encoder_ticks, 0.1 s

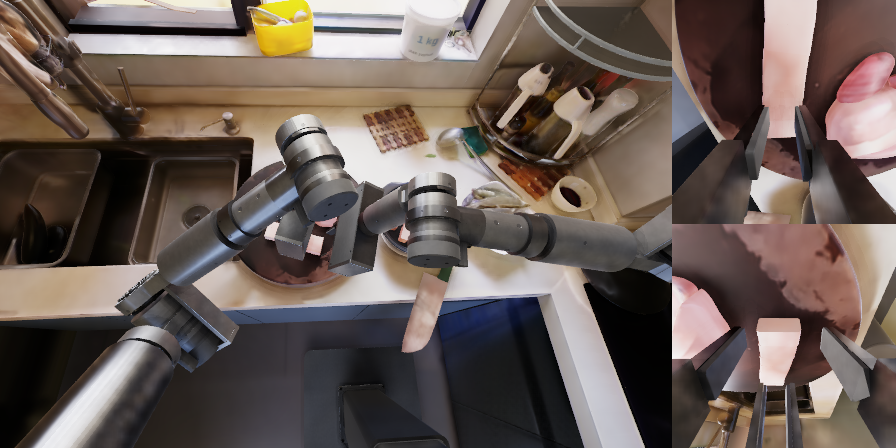R joints -17 107 8 -67 -112 -72 6, 449 150 83, 10 40 -91, -97 23 0, 51. L joints -134 -90 144 -101 -39 125 -142, 468 202 101, 2 5 -100, 96 -29 0, 17. Camera 249 172 654, 40 -6 -92, -4 -100 5
1857,3270,2141,1289,770,1233,2113,51,525,1018,3686,904,1604,3465,432,17

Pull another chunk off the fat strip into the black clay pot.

1857,3274,2138,1288,766,1231,2124,52,525,1018,3686,904,1604,3465,432,16
